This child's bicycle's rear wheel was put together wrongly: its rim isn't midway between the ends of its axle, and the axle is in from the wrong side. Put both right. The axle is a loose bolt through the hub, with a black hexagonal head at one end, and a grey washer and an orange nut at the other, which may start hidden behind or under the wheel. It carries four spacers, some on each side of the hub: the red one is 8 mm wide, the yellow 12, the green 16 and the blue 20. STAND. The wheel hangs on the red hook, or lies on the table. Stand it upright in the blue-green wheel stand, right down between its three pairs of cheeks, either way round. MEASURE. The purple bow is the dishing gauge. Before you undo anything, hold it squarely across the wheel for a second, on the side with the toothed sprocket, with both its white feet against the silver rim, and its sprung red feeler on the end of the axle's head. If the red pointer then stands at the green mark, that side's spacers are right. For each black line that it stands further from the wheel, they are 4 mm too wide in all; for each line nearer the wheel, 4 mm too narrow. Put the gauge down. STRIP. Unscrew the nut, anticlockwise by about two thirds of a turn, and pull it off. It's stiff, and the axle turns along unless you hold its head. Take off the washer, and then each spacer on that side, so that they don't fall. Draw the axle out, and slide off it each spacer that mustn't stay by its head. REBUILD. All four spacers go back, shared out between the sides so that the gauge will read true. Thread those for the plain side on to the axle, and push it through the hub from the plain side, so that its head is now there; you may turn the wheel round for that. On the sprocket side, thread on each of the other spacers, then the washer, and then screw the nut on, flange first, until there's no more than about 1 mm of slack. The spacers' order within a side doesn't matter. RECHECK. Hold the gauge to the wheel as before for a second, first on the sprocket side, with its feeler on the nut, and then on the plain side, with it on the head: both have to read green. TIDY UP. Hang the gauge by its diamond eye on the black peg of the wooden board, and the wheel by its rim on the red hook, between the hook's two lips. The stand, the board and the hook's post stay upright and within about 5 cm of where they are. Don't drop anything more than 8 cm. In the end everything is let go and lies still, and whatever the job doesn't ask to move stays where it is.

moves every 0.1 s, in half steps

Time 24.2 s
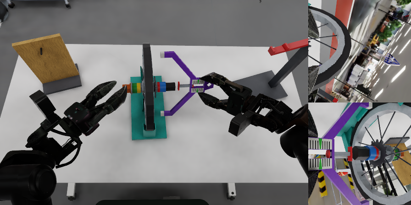C564 R548676353427534559496412547054e617640237 L487649339568505573566452442047e452664212

L463622509449488407500e487496468
L469622507451490414500
L478610505457492417500
L486584505467494434500e497500505
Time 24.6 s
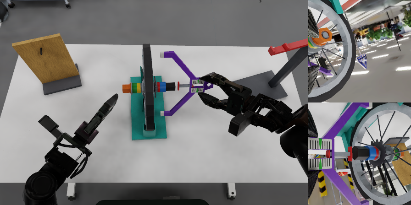C564 R548676353426534559496412547054e617640237 L481671340559486580515405472047e452664209

L491564504476496455500
L500532502489500479500
L501510502498500493500
L499496504
